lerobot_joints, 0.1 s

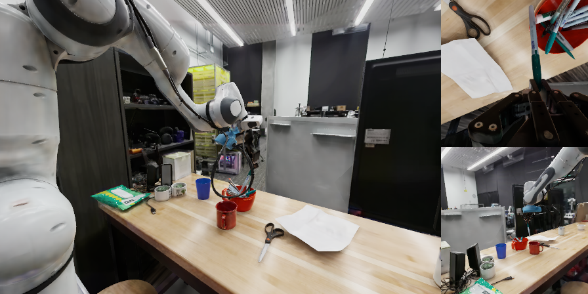R joints -4 4 -7 -120 -16 146 38, 635 -136 230, 32 -23 -92, 59 80 1, 11. Camera -35 -407 447, 82 54 -19, 55 -84 -1
{"j1.pos": -3.5, "j2.pos": 3.9, "j3.pos": -6.7, "j4.pos": -120.2, "j5.pos": -16.1, "j6.pos": 146.0, "j7.pos": 37.9, "grip.pos": 12}

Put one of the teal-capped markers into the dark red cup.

{"j1.pos": -3.5, "j2.pos": 0.2, "j3.pos": -6.9, "j4.pos": -124.9, "j5.pos": -17.2, "j6.pos": 147.3, "j7.pos": 38.8, "grip.pos": 0}
